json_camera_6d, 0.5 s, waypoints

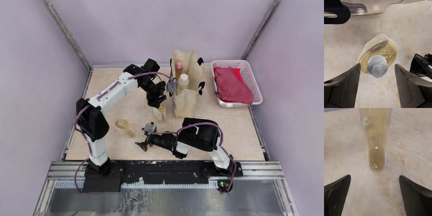R -122 156 831, -92 -26 28, 37 -80 47, 85. L -21 -35 805, 54 42 73, 4 85 -52, 56. Camera 854, -3 -50 -86
{"right": {"position": [-0.122, 0.156, 0.831], "rotation": [-0.100, -0.533, -0.840, 0.371, -0.804, 0.466], "gripper": 0.085}, "left": {"position": [-0.021, -0.035, 0.805], "rotation": [0.841, -0.308, -0.446, 0.036, 0.853, -0.521], "gripper": 0.056}}

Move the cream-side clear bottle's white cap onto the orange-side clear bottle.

{"right": {"position": [-0.122, 0.156, 0.831], "rotation": [-0.100, -0.533, -0.840, 0.371, -0.804, 0.466], "gripper": 0.085}, "left": {"position": [-0.021, -0.036, 0.805], "rotation": [0.837, -0.309, -0.451, 0.037, 0.855, -0.517], "gripper": 0.014}}
